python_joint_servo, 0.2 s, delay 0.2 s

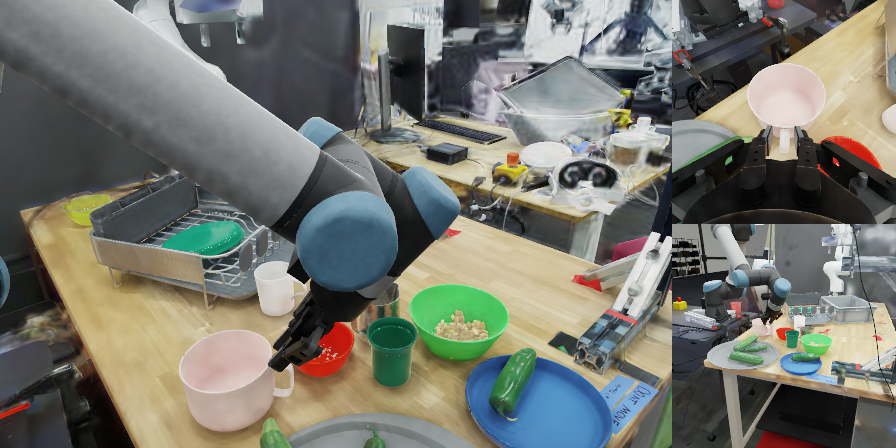R joints -216 -64 104 -90 -85 186, 417 -111 108, -47 45 -76, 69 73 1, 28. Camera 180 -547 521, 55 72 -42, 77 -63 -5
arm.servo_j([-3.771, -1.119, 1.818, -1.567, -1.485, 3.238])
arm.gripper.move(0.028)

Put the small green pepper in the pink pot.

arm.servo_j([-3.698, -1.161, 1.772, -1.511, -1.605, 3.075])
arm.gripper.move(0.048)
